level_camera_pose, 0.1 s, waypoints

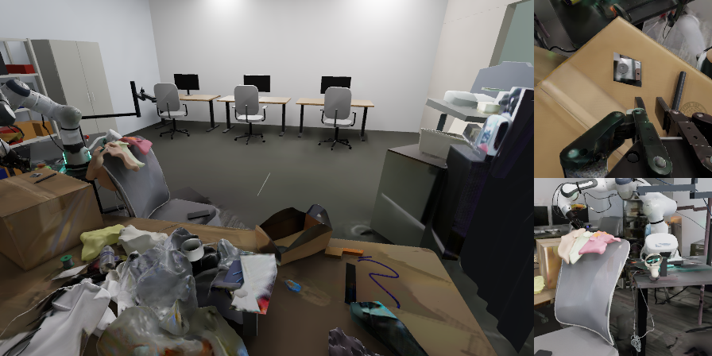R -1207 518 1274, -8 77 63, 98 -4 18, 17. Camera 867, 0 41 91, 100 0 0
R198630569492577563598496518017

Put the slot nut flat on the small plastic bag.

R198630568492577564598495518017
